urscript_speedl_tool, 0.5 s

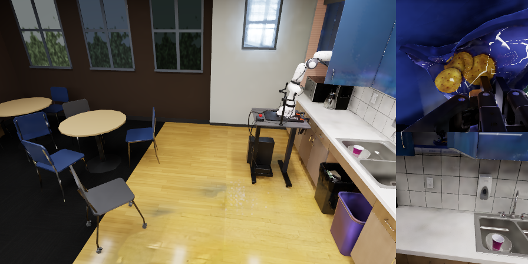R 1903 463 2418, 67 72 -19, 53 -28 80, 10. Camera 1165, 0 45 89, 100 0 0

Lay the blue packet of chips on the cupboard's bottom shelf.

speedl(in_tool([0.005, -0.002, 0.003, 0.00, 0.00, 0.00]), a=5)
rq_move(168)
